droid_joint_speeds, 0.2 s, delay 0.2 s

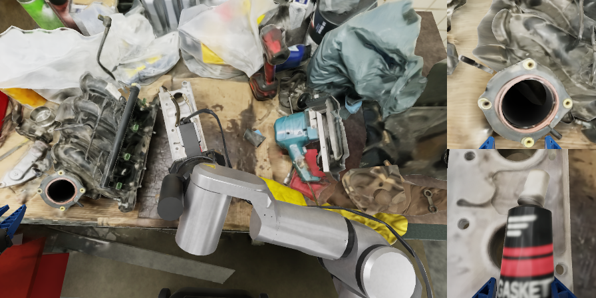R joints -106 -39 63 -91 -71 83 -31, 484 48 163, 54 21 -82, 36 -93 0, 34. L joints 44 87 95 -128 101 83 57, 326 391 264, 71 5 -70, 7 -100 0, 30. Camera 291 -34 756, 35 2 -94, 5 -100 0

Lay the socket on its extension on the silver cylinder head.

[-0.38, 0.01, 0.00, 0.30, -0.18, 0.61, 0.22, 0.67, 0.00, 0.00, 0.00, 0.00, 0.00, 0.00, 0.00, 0.70]
